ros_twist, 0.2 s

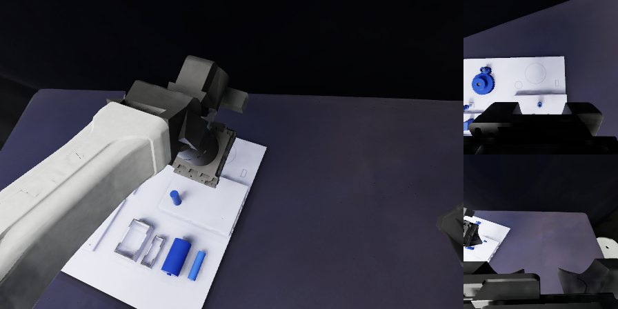R 332 -245 233, 74 2 -68, 2 -100 0, 73. L 457 84 67, 34 -13 -93, -35 -94 0, 26. Camera 225 9 538, 53 5 -85, 5 -100 -3

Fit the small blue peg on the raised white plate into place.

right_twist: {linear: {x: 0.000, y: 0.000, z: 0.000}, angular: {x: 0.00, y: 0.00, z: 0.00}}
right_gripper: {position: 0.073}
left_twist: {linear: {x: 0.002, y: 0.001, z: -0.001}, angular: {x: 0.00, y: 0.00, z: 0.00}}
left_gripper: {position: 0.026}
